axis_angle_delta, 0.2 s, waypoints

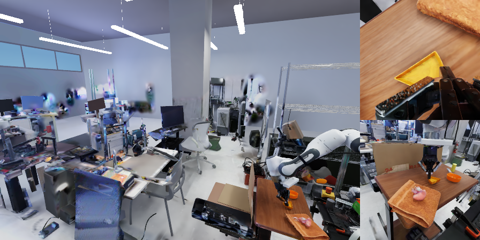R 562 104 40, -38 15 -91, 51 86 -7, 2. Camera 747 1379 888, 46 -86 -22, -88 -47 0

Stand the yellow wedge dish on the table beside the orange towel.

position: 0.4 0.4 -1.4; rotation: -0.44 0.87 -0.22 0.8; gripper: 0.0
